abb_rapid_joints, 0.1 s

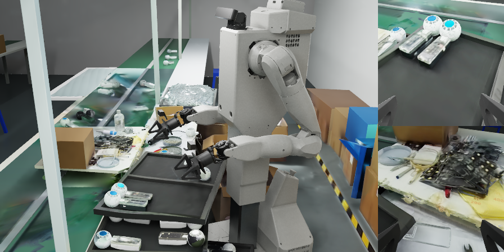R joints 32 -4 -2 126 -3 -27 1, 439 -243 153, 92 0 -38, 1 -100 1, 89. L joints -30 4 2 -125 4 26 1, 455 241 163, 93 -2 -36, -3 -100 -1, 89. Camera 936 1632 907, -33 -88 -34, -94 35 0
T_ROB_R: MoveAbsJ [31.6,-3.6,-2.2,125.5,-3.3,-26.6,0.7], vmax, fine, tool0;
T_ROB_R: g_MoveTo 89.1;
T_ROB_L: MoveAbsJ [-30.0,4.1,2.5,-125.0,3.6,26.4,1.0], vmax, fine, tool0;
T_ROB_L: g_MoveTo 89.4;

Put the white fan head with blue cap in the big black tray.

T_ROB_R: MoveAbsJ [32.1,-3.2,-2.0,126.2,-3.2,-28.2,0.1], vmax, fine, tool0;
